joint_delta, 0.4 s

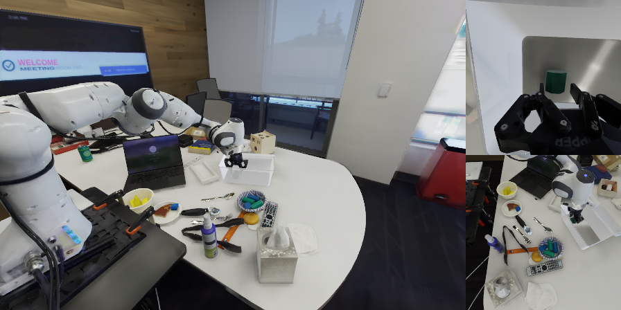R joints 7 84 -34 -52 52 130 125, 762 -136 47, 12 7 -99, 38 -92 -2, 53. Camera -55 -627 654, 75 47 -46, 52 -85 -2

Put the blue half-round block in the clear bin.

R549370471368493467481493
